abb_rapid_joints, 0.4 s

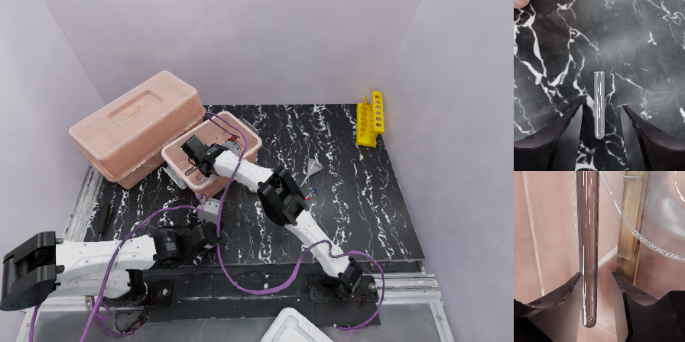R joints 50 148 130 -41 29 96, 444 136 28, 66 3 -75, -61 -57 -55, 28. L joints -69 66 28 -15 -33 -37, 163 92 49, 69 -27 -67, -36 -93 0, 40. Camera -153 -28 897, 54 -3 -84, -2 -100 2
T_ROB_R: MoveAbsJ [49.8,147.9,130.1,-40.9,28.9,96.0], vmax, fine, tool0;
T_ROB_R: g_MoveTo 28.5;
T_ROB_L: MoveAbsJ [-68.8,66.3,28.1,-15.2,-33.3,-36.9], vmax, fine, tool0;
T_ROB_L: g_MoveTo 39.7;

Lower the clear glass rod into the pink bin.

T_ROB_R: MoveAbsJ [51.1,143.3,132.9,-48.7,34.5,86.8], vmax, fine, tool0;
T_ROB_R: g_MoveTo 28.3;
T_ROB_L: MoveAbsJ [-68.8,66.3,28.1,-15.2,-33.5,-36.9], vmax, fine, tool0;
T_ROB_L: g_MoveTo 38.5;
